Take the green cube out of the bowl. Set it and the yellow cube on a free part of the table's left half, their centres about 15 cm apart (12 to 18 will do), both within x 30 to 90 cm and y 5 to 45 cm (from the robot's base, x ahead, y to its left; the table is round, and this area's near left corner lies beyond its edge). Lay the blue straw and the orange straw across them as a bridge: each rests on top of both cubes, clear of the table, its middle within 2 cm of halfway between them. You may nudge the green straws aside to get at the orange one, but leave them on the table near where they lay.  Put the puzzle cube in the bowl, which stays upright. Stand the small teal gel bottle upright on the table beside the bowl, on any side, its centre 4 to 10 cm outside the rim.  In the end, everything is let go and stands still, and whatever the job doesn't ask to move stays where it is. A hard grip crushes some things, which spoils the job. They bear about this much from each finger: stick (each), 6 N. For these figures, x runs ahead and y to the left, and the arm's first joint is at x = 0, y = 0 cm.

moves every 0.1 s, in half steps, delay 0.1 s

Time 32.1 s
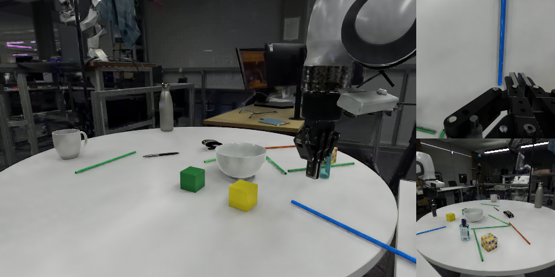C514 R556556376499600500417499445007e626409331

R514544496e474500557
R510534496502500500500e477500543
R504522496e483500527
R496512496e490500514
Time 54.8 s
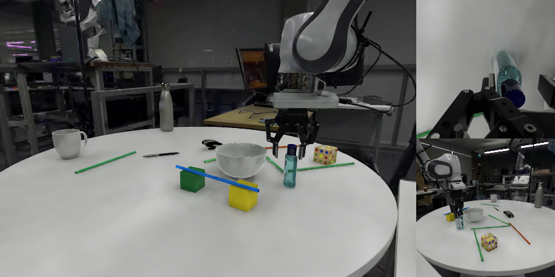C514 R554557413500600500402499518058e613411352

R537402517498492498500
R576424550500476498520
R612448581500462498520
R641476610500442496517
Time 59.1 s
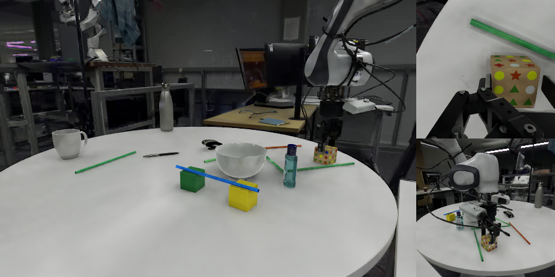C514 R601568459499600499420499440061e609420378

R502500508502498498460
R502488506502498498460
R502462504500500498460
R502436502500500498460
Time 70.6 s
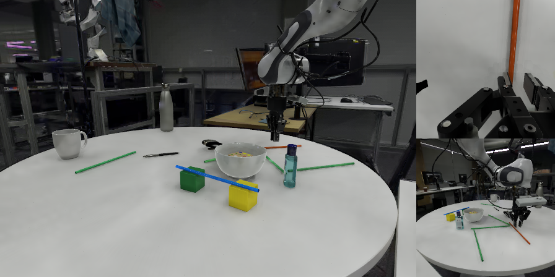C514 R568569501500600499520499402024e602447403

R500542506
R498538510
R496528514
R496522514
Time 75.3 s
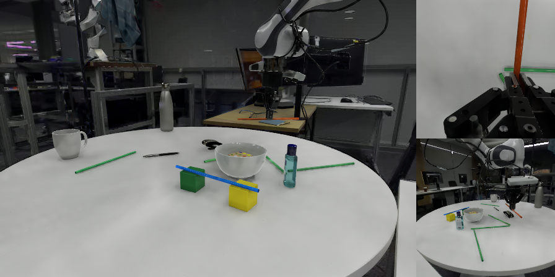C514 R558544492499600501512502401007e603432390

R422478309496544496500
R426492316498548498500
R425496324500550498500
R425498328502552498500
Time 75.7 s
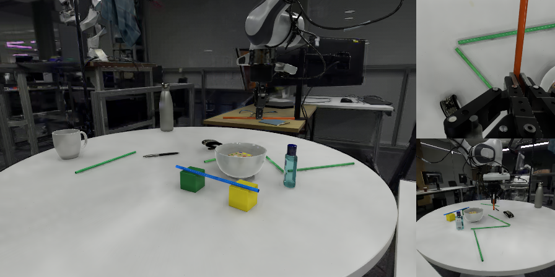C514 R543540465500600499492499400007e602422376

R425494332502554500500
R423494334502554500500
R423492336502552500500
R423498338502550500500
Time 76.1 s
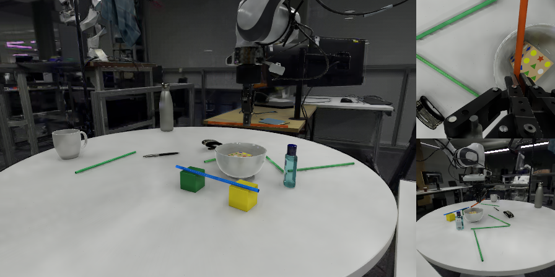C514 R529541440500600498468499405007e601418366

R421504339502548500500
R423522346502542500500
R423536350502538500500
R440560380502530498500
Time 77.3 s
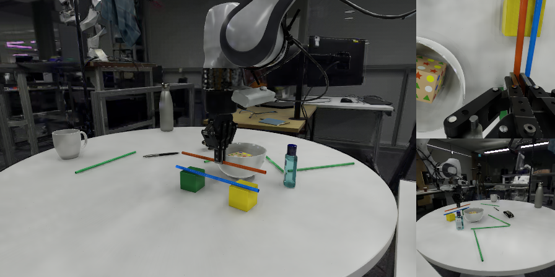C514 R507555400500600499440499420007e592419358

R498504508
R498504508
R498504506
R496504504
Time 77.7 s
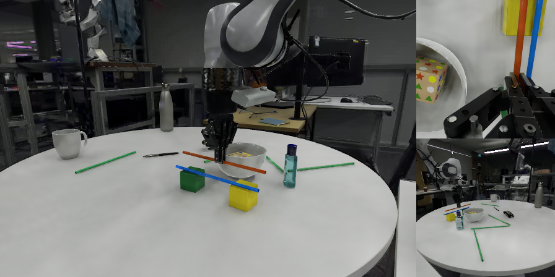C514 R508555400500600499439499421007e592419358

R494502500
R494502498
R494500498
hold
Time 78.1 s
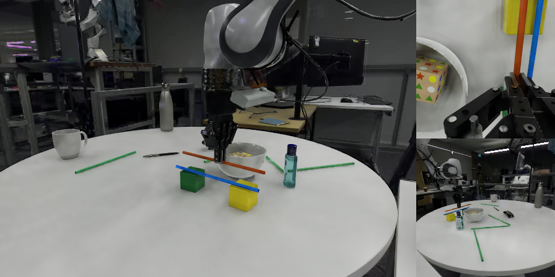C514 R507556401500600500438500421007e592419359

hold
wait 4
R502512500
R502524500
R502534500
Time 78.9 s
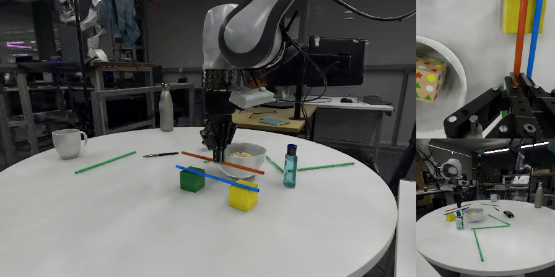C514 R507556401500600500438500421007e591420359

R500540502
R500536502
R498530502
R498520502
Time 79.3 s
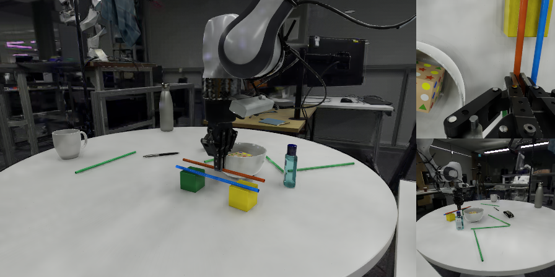C514 R508561400501600499438499421007e589421360

R498514502
R498508502
R498504504
R498504504
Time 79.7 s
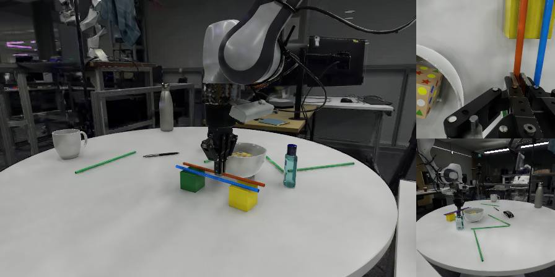C514 R508564400501600499438499421007e588422361

R498502504
R496502502502500500506
R496504502502500500506
R498488502
R498474500
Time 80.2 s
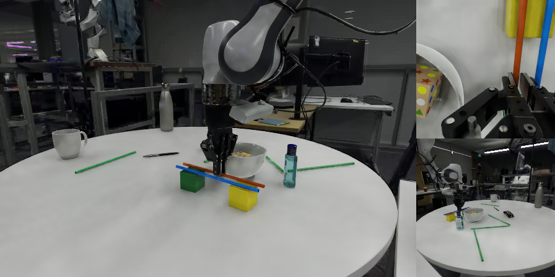C514 R507564401501600499438500421013e588422361

R500436500
R504400498
R510366496
R514342492
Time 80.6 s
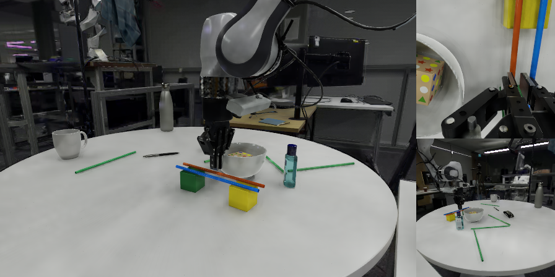C514 R505558402500600500438500421013e590421360

R518362489498500498540
R520392487498500498540
R520438485496500498540
R518472485494500498540
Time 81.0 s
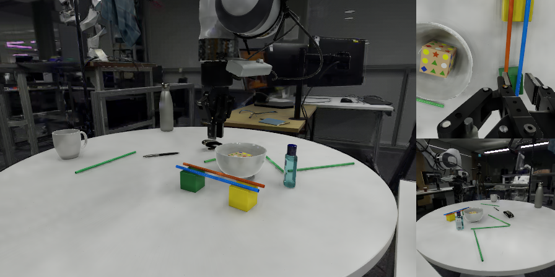C514 R505539403499600502438501421029e598415354

R516490485494500498540
R516496485494500498540
R516496485494500498536
R516496485494500498528
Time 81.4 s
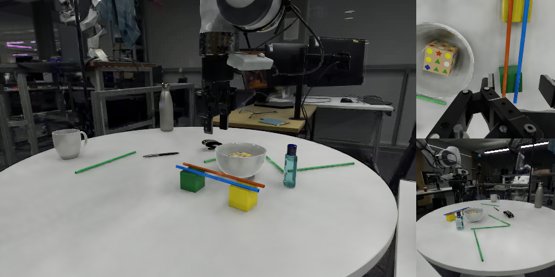C514 R505537403500600502438501421064e600415353

R512494486494500500519
R510494490496500500510
R508494492
R506494496
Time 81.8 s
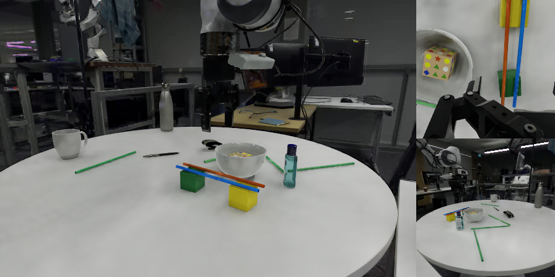C514 R506537401501600500438500422088e600414353

R504496498
hold
hold
hold
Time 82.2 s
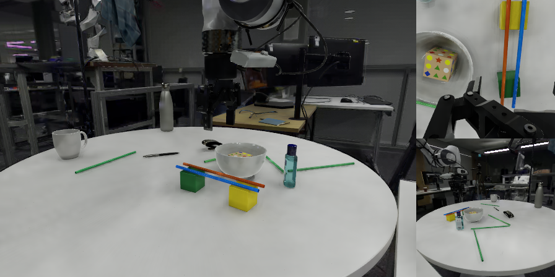C514 R507536401500600500438500421088e601414353

hold
hold
hold
hold
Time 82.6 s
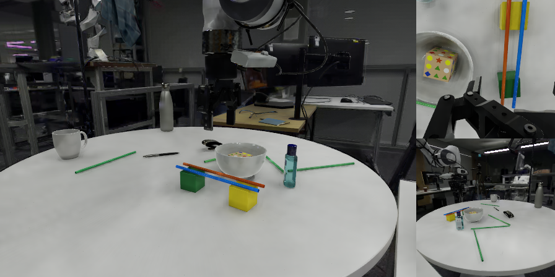C514 R507536401500600499438500421088e601414353

hold
hold
hold
hold
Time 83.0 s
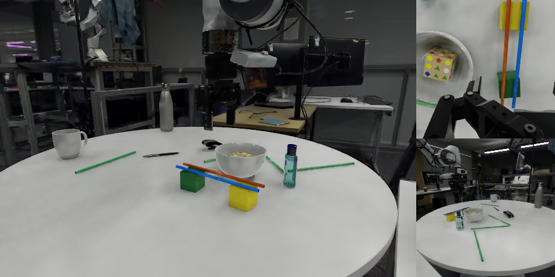C514 R507536401500600499438500421088e601414353

hold
hold
hold
hold
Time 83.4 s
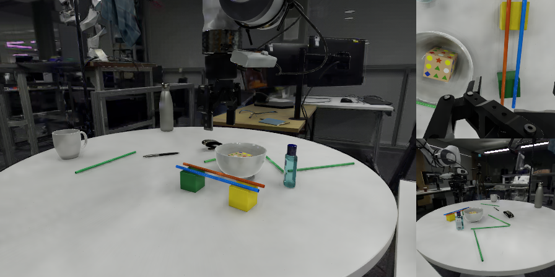C514 R507536401500600499438500421088e601414353

hold
hold
hold
hold
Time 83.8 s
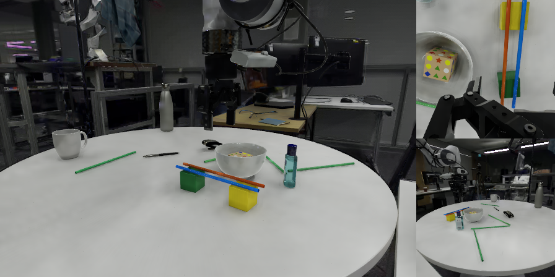C514 R507536401500600499438500421088e601414353

done
